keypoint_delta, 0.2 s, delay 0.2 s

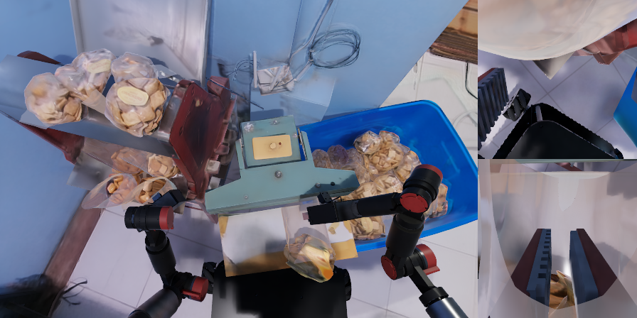R 171 800 132, -51 86 4, 84 50 20, 9. L -250 935 188, 5 96 28, 81 -20 56, 70. Camera 895, -3 94 35, 100 3 0

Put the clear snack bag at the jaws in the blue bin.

R500500500506504501494497498 L500500500
